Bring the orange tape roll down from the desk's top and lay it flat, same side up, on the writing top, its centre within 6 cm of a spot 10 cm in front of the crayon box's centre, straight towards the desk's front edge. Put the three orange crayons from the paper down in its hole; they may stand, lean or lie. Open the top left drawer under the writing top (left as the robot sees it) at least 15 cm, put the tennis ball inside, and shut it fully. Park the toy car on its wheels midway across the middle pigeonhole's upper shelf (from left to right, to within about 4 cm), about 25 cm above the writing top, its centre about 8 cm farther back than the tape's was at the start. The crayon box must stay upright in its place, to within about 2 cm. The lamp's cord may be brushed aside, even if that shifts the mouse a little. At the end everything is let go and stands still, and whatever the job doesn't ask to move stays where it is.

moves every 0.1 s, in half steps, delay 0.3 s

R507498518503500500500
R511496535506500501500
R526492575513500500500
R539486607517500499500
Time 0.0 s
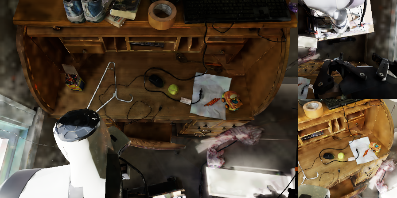C570 R468654242496595469400494496088e495595148

R554478644522500498494
R563472668524500498493
R568470683526500497492
R570470689526500497500
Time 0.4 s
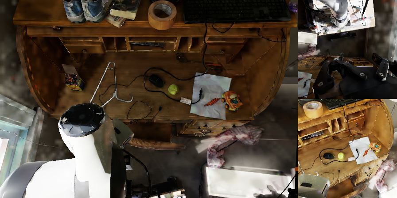C570 R470654252495597477400494496088e494594151

R569470690526500497495
R570472691525500495500
R570472691525500495495
R570472691525500495500
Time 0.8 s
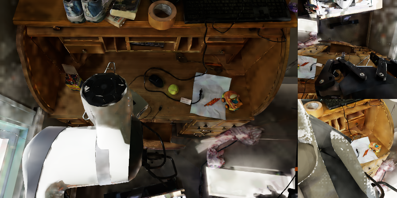C570 R479651277495600492400495497078e493590163

R570472691527500496495
R571470693527500496500
R570470691527500496494
R568472693527500496500
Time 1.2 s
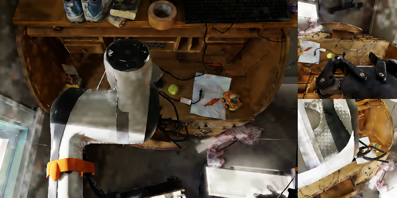C570 R488648304495600507400496498073e492587178

R565472695527500498494
R562474698527500498500
R562474698528498500495
R563474699528498500500
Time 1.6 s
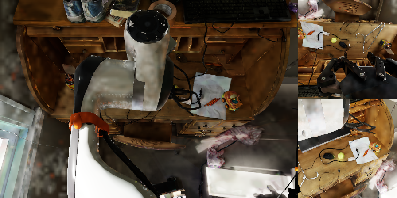C570 R498645330498597523400498499066e491587194

R563474699528498500493
R565474701527500498500
R562474701527500498495
R561474699527498498500
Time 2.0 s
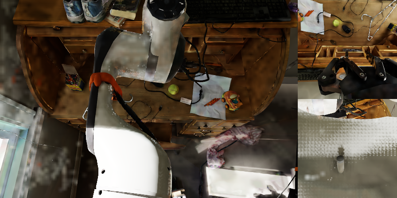C570 R507642356499593538400499500060e491591212

R554478678527498498500
R546480659524498498500
R532484624519496498500
R522482596514496499500
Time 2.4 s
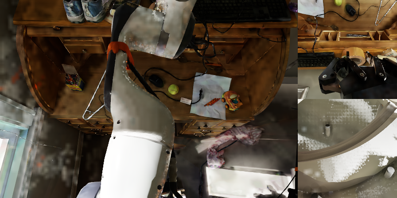C570 R516638382500587550400499501055e492601231

R513484562508496501500
R505488537504496502500
R501490520
R498492510
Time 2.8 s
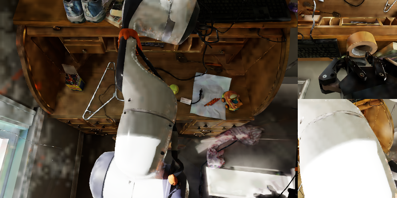C570 R521637398502582558400501502055e495612245

R497494505
R497496503
R500496503
R500498503
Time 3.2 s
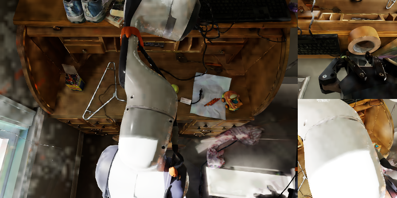C570 R522636401502581559400501502055e497617249

hold
hold
hold
hold
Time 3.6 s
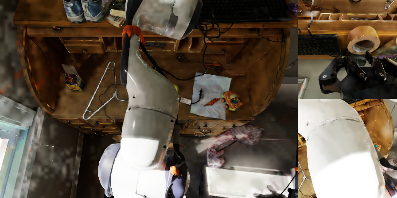C570 R522636401500581558400500501055e497619250

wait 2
R508512506
R514524514
R523540525
R528554534
R524554532
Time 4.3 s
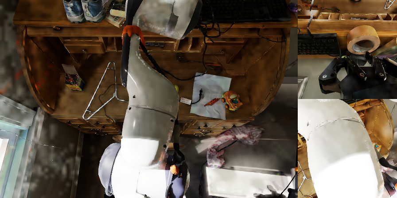C570 R522637402500581558400500500055e498620251

R516550528
R508542522
R502534519
R501528517
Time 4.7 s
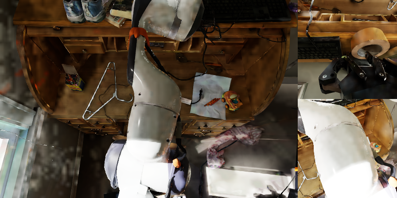C570 R525644405500582557400499500055e500625254

R500530513
R500522510
R499514506
R500506503504500499460
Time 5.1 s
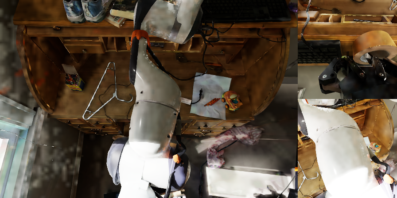C570 R526650407500582557400499500055e500627255

R498502501504500499460
R498502501503500500460
R499502498502502499460
R499502496500500500467
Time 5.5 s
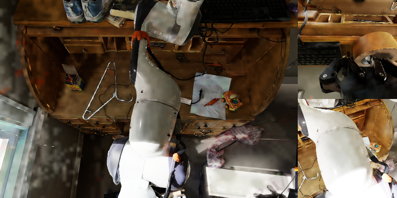C570 R526652408500582558400500500047e500628256

R501504494500502500473
R499504493499500498473
R501504494499500498473
R501504494
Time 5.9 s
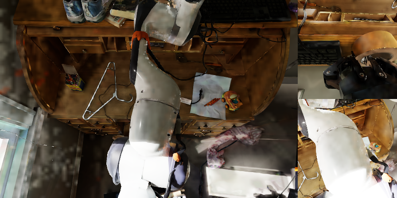C570 R526652409500581559400499500027e500628255

R499504496
R500504497
R499504498
hold
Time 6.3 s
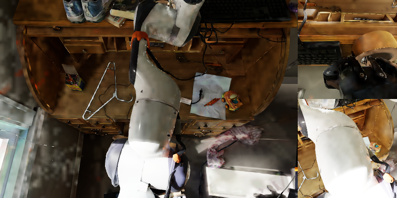C570 R526652408500580559400499500027e500626255

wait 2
R500504500
R500504500
R502504499
R500504500
R502504499
R502504499
R500504500
R500504500
R500490490
R500476482
R497462459
R494446440
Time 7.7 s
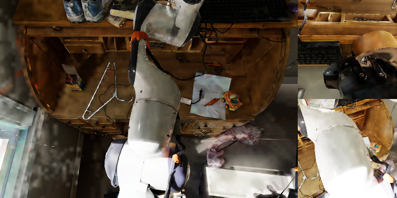C570 R526652408500581559400500500027e499625254

R485448406
R483452413505502503490
R471462386505504503490
R458476364505504503490
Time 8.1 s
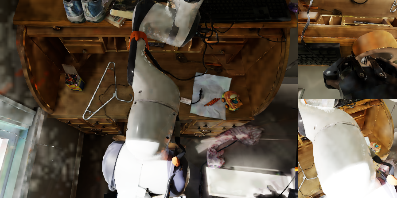C570 R525651404500582557400501499027e498621251

R444486341507502502490
R418504344507500505490
R397522354507498505490
R375546386505496503490
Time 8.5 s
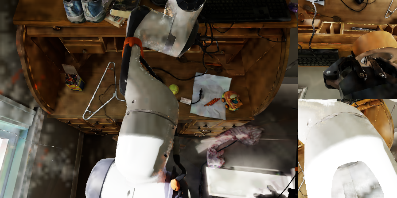C570 R522648391501583556400502499027e494606238

R357554418507494502490
R346556443508494504490
R345554460509494505490
R348550467509496505490
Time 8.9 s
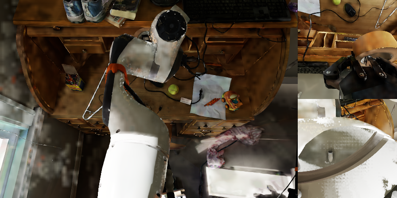C570 R507656373498584554400502494027e490594221

R354544470511496504490
R356542473511496504490
R355540475509496505490
R353538479509496505490
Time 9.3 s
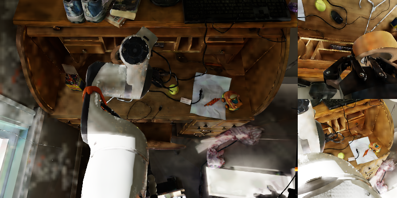C570 R483671365495585552401502487027e486592216

R352540484511496507490
R350544491511496507490
R348548495509496508490
R345552498509496508490
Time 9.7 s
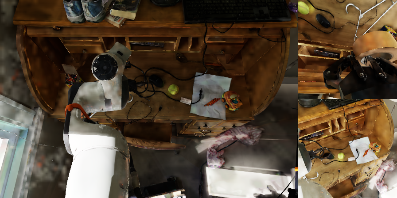C570 R460683358492586550402502481027e482592216

R345552501509496508490
R345554504509496508490
R347558507510496510490
R359566515510498510490
